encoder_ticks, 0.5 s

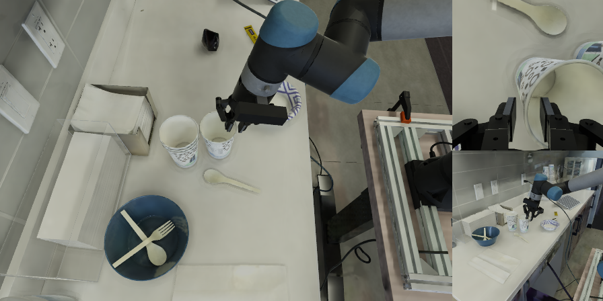R joints -198 -82 107 -128 -84 -115, 591 -29 115, 25 3 -97, 96 12 26, 22. Camera 591 331 685, 3 -46 -89, -100 -7 0
-210,1113,3260,590,1092,743,22

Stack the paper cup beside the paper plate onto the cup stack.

-207,1117,3259,592,1091,745,22
